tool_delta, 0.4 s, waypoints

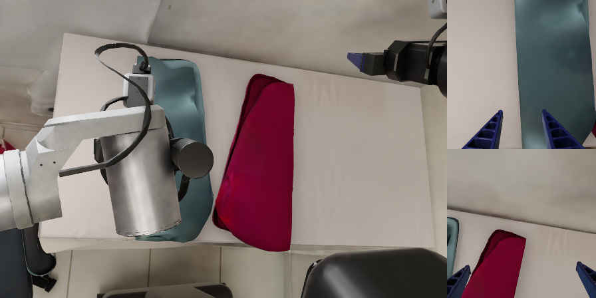R 417 517 304, -13 82 56, 98 3 18, 103. L 51 669 154, 7 94 33, 100 -8 1, 41. Camera 840, 27 93 23, 96 -28 0

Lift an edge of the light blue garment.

L513630553506476487499
